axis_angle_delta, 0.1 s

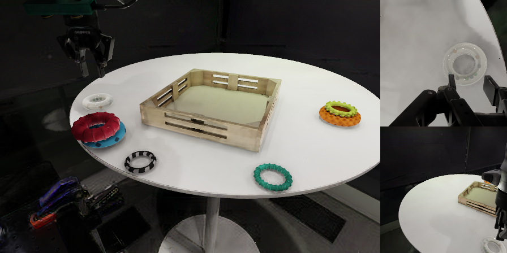R 368 302 98, -4 0 -100, -67 75 2, 40. Camera 166 -313 288, 56 64 -52, 74 -67 -2

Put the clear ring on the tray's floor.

position: -2.3 3.2 -2.8; rotation: 0.17 -0.74 -0.65 2.2; gripper: 4.0
